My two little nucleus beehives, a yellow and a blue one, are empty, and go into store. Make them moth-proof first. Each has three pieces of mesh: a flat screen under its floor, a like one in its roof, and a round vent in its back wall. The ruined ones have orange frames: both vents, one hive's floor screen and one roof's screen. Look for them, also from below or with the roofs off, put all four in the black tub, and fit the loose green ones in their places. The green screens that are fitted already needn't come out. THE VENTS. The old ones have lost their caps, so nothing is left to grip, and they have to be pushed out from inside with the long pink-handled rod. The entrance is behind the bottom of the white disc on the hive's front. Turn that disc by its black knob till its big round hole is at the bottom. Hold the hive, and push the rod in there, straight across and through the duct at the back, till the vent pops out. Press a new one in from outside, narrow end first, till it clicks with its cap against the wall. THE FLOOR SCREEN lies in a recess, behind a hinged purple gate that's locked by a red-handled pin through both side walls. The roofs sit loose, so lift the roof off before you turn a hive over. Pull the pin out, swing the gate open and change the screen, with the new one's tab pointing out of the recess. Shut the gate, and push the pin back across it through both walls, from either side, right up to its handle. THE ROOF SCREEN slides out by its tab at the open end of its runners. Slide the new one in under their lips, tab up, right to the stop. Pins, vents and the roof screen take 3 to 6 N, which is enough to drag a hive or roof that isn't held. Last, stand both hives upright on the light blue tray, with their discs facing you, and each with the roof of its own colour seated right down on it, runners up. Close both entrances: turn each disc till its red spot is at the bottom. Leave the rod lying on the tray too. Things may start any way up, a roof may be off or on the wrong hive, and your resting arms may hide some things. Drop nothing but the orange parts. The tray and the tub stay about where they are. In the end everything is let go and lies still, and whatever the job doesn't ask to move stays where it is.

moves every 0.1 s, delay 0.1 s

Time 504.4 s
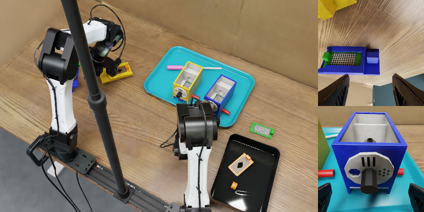C557 R545757412555528578582498443089 L425743448448585501502503400053

R499494500 L488516501497500506500
L489514501498501505500
L490513501498501504500
L491512500498501504500
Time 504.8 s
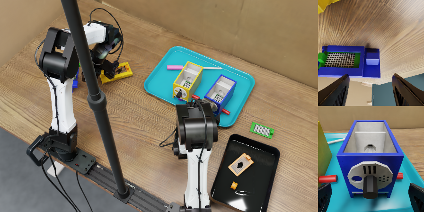C557 R545755413556527578581500442089 L423747447445584500504502400053

L493510501498501504500
L493509499497502504500
L492509498496502504500
L492509497496502504500
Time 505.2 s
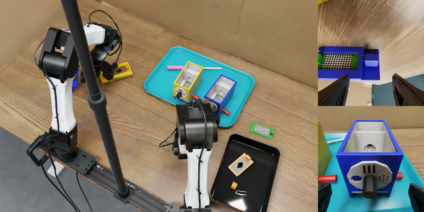C557 R545755412556527578581500442089 L421748447445583499504501400053

L494507499497501503500
L495506501498501503500
L496506502499501503500
L497506502499501503500
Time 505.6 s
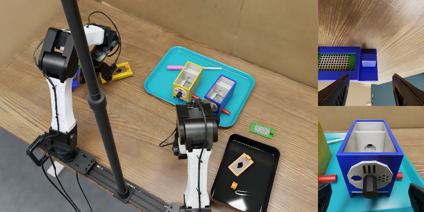C557 R545755412556527578581500442089 L420749446445583498504500400053

L497506502498502503500
L497504500498501503500
L498502501
hold
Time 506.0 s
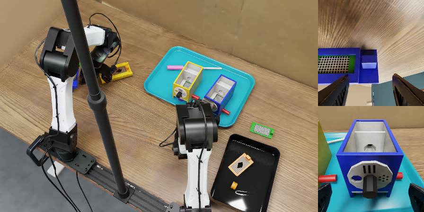C557 R545755412556527578581500442089 L420750446443582497503498400053

hold
hold
hold
hold
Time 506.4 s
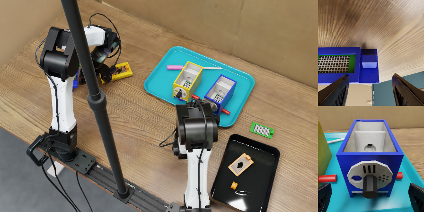C557 R545755412556527578581500442089 L419750446442581497502498400053

L499500501502501499500
L497500502503501499500
L492504500502501500495
L488506499501502500495
L486509499
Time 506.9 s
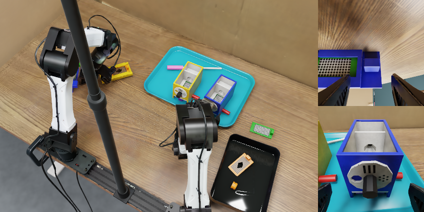C557 R545755412556527578581500442089 L418753447442582499502500400049

L486509498501503500500
L490504499
L492503498
L494502499500502501500
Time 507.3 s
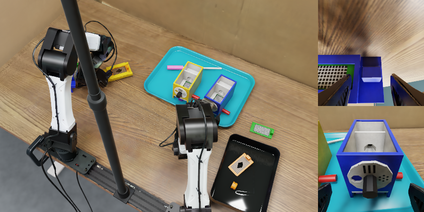C557 R545755412556527578581500442089 L414758447442582500500500400048

L494503498
L495503498
L495504498
L494505498
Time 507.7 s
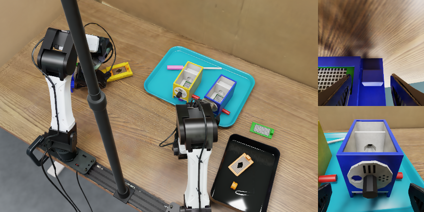C557 R545755412556527578581500442089 L413759447442581501499501400048

L494506498
L495505497
L496505497
L497504497
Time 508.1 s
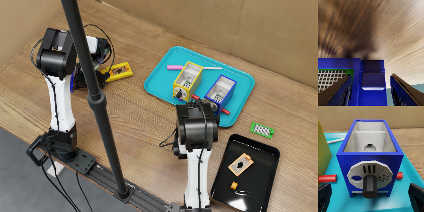C557 R545755412556527578581500442089 L411761448442581502499501400048

L498503497
L499502497
L499501497
L499502497499500500460
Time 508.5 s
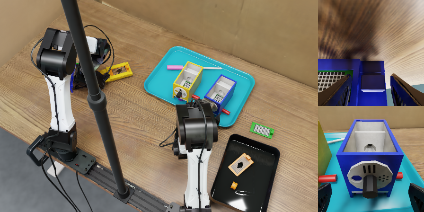C557 R545755412556527578581500442089 L411761447442581501499501400048

L499501498499500500460
L499500499499500500474
L500500499499499500475
L500500499500499500475
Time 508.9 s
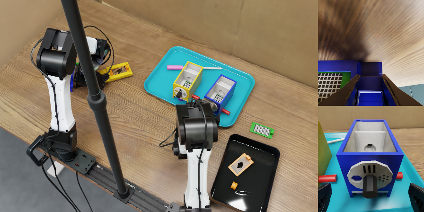C557 R545755412556527578581500442089 L411761447442581501499500400026

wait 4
R498500496 L501489506502500499490
R496500492 L502479511505500498490
R491500483 L503472511505500498490
R489500477 L504466512506500498490
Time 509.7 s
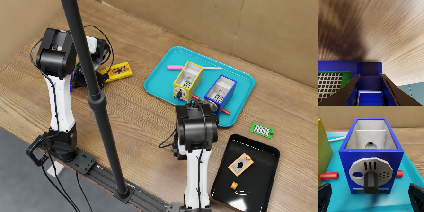C557 R543756410555528579582499443089 L410760446441581499499498400026

R488498473 L513459511507501496490
R489498472502503500500 L523454510508503493490
R493498477502503500500 L532453508508504489490
R497498482502503500500 L539454505506505486490
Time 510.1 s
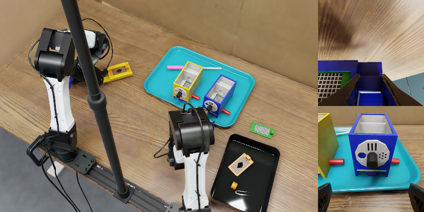C557 R538756403553528580583499445089 L411752446443582497499496400026

R501498489502504500500 L546462503504505483490
R502498494501503500500 L551469501503506481490
R503498497501503500500 L550475500503505482490
R504499497 L552480497501506481490
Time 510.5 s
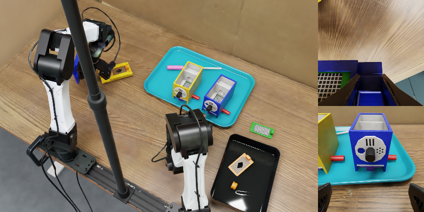C557 R537755400554527579583500444089 L424744445455589497493493401026

R503501497 L554482496499506480490
R503501497 L554484495498506480490
R502501497 L555482494498506480490
R502502498 L556482493498506479490
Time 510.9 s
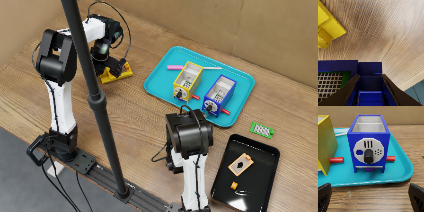C557 R538755400555527579582500443089 L435742443467594495488490401026

L555483493497506480490
L556483492497507479490
L557483491496507479490
L555484489495507480490
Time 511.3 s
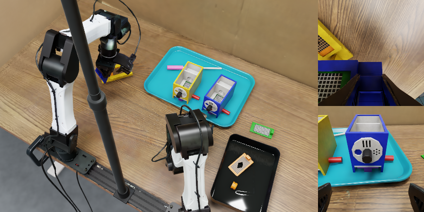C557 R538755400556527578581500442089 L448738442483598493482490402026

L556484489495508479490
L557483488495508479490
L556482488495508479490
L557482487494508478490
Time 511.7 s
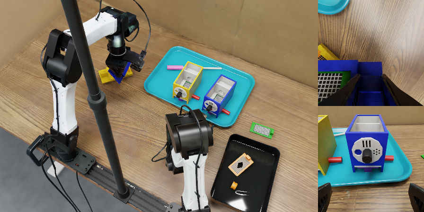C557 R538755400556527578581500442089 L462735439499599489475489404026

L557481486494509478490
L556481486494509479490
L557480486495509478490
L558479486495509477490
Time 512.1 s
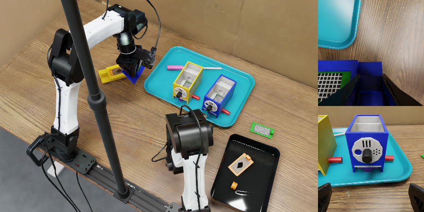C557 R538755400556527578581500442089 L476733437514597483468488406026

L557478486495509477490
L559477487495508477490
L560476487495507476490
L559475486495507477490
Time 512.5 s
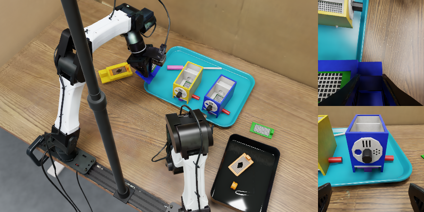C557 R538755400556527578581500442089 L489730435529593477462489408026

L558474484493507477490
L559473482493508477490
L556473481493508477490
L555472480492508477490
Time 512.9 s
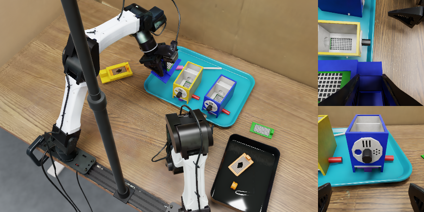C557 R538755400556527578581500442089 L504728434543585471455492411026

L555471479492508477490
L553471480492508477490
L553471478492509478490
L554470477491510477490
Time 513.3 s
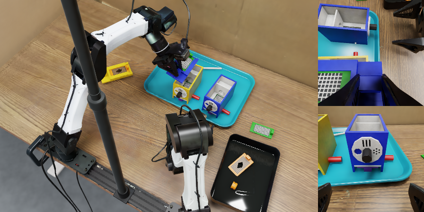C557 R538755399556527578581499442089 L518725432555575464450496414026

L549471477492509479490
L546476475492509481490
L542479476492508484490
L536480477493507486490
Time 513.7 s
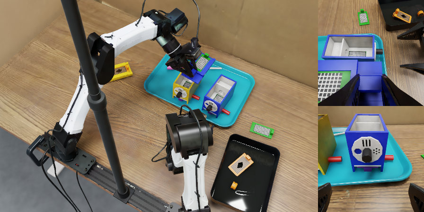C557 R538755399556527578581499442089 L533723429565563457444500417026

L526488481494505491490
L517492484496504494490
L513494487497503495490
L512495488498503495490
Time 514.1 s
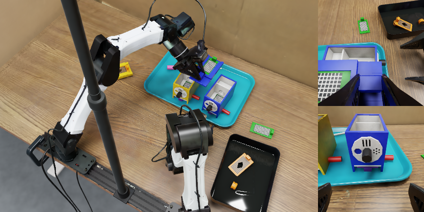C557 R538755399556527578581499442089 L537725428566560455444499417026

L510497486498504497490
L508500485497504498490
L508501485497504498490
L508500487498504498490
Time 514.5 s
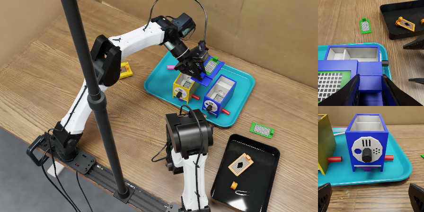C557 R538755399556527578581499442089 L538726428566560455444499417026

L509501488499503498490
L509499488499503497490
L508496487499504497490
L507494486498504497490
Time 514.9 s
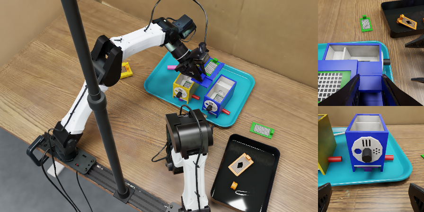C557 R538755399556527578581499442089 L538728428566561456445499417026

L507493486498504497490
L507492486498504497490
L507492486499504497490
L507492488499504497490
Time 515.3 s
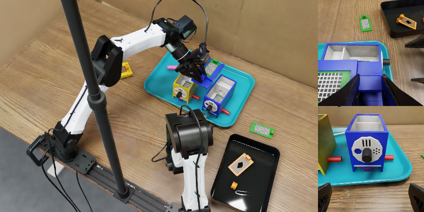C557 R538755399556527578581499442089 L539729427565561455444499417026

L505492492499503497490
L503492497499501497490
L502493500500501497490
L501494501
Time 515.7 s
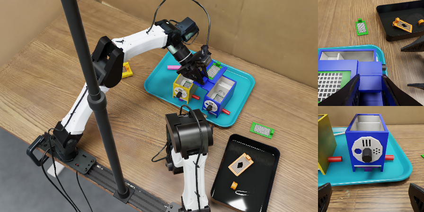C557 R538755399556527578581499442089 L540728424565559452442498418026

L501495502
L500497502
hold
hold
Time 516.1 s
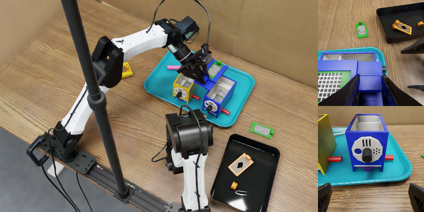C557 R538755399556527578581499442089 L541727424566558452442499419026

hold
hold
L502501499
L505502497
L512504493
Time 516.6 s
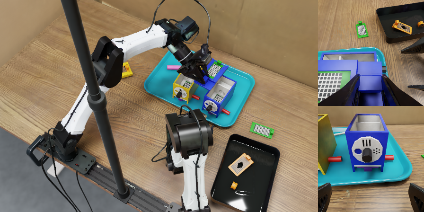C557 R538755399556527578581499442089 L541727425566558452441500419026

L518506488
L522510483499499501490
L521513483498498502490
L515514486497497504490
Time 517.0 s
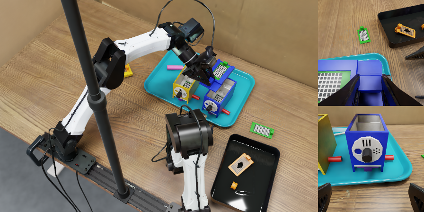C557 R538755399556527578581499442089 L547726422568556452440505420026

L508520490496497506490
L505524493496497506490
L504526494497497506490
L502524494497498506490
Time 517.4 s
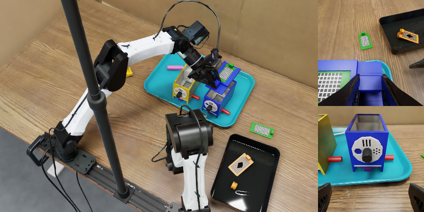C557 R538755399556527578581499442089 L551727419569555453441505420026

L500523494498498506490
L500522495498498506490
L499523496498498506490
L499521496498498505490
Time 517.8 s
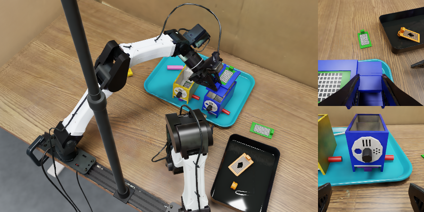C557 R538755399556527578581499442089 L551730419569555453441504419026

L499521496498498505490
L498519496498498505490
L498517496498498505490
L498516496498499505490
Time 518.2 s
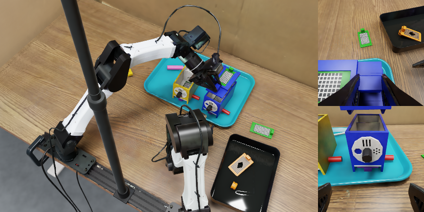C557 R538755399556527578581499442089 L552732419569555453441504419026

L498515495498499505490
L498514496499499505490
L498513496499499505490
L498512496499499504490
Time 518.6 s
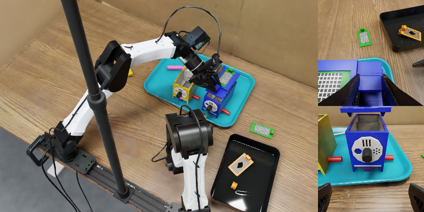C557 R538755399556527578581499442089 L552733419568556453441503419026

L498510497498499503490
L499506499
hold
L501498501
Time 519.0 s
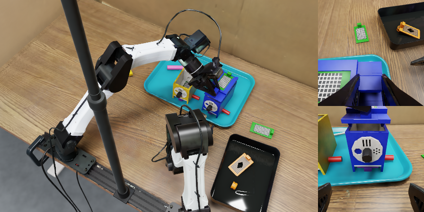C557 R538755399556527578581499442089 L551736418567557452442499418026

L501498501
hold
hold
hold
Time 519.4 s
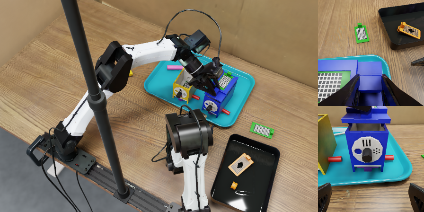C557 R538755399556527578581499442089 L551736418567557452442499418026

L500501500
L500503500
L499505500
L499506500
L499506500
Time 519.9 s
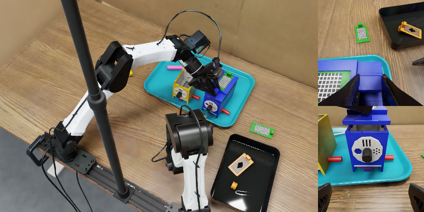C557 R538755399556527578581499442089 L551736418567557453442500418026

L499507500
L499506499
L499505500
L499504500
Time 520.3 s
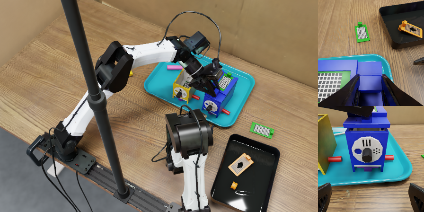C557 R538755399556527578581499442089 L551737418567557453442500418026

L499503500
L499503500
L499503500
L499503500
L499502500
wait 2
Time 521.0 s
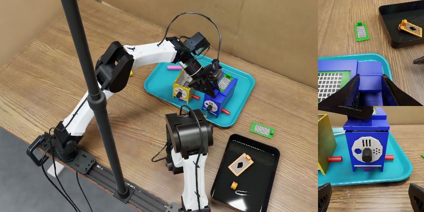C557 R538755399556527578581499442089 L551738418567557452442500418026

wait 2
L500499500501500500520
L500499500501500500520
L500499500501500500517
hold
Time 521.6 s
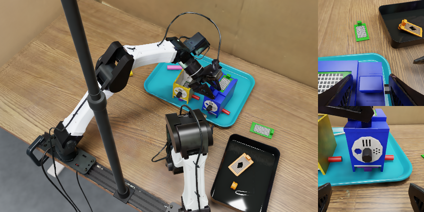C557 R538755399556527578581499442089 L551738418567557452442500418044

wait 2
L496487508502500498500
L492475515503500495500
L490476515503500496500
L491476517503499495500
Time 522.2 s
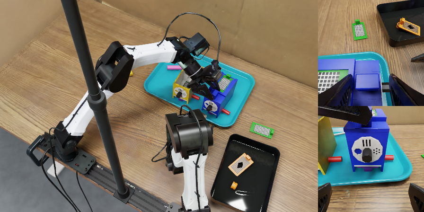C557 R538755399556527578581499442089 L550739418566558452441499419045

L492476516503499495500
L494476512502499496500
L494477508501499497500
L493478507501499498500
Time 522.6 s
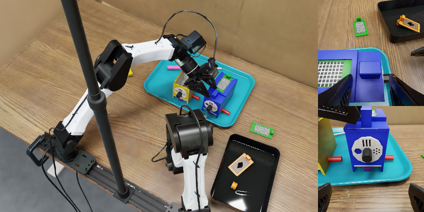C557 R538755399556527578581499442089 L547739420566558452442498419045

L492479507
L494478508502499498500
L495479508502498498500
L496478509503498497500
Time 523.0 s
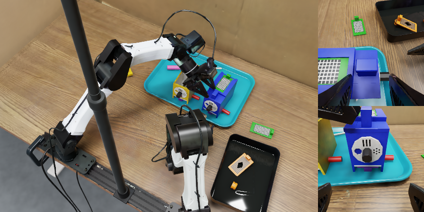C557 R538755399556527578581499442089 L546739420565558450441497419045

L497479509503498497500
L497479509503498497500
L497479509503498497500
L498480508503499497500
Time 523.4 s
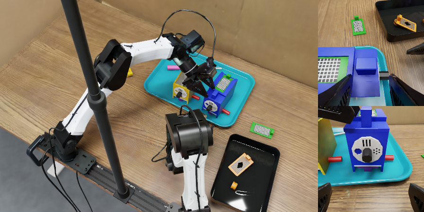C557 R538755399556527578581499442089 L545738420565558451441496419045

L500483505502499497500
L502489502502500498500
L502496500
hold
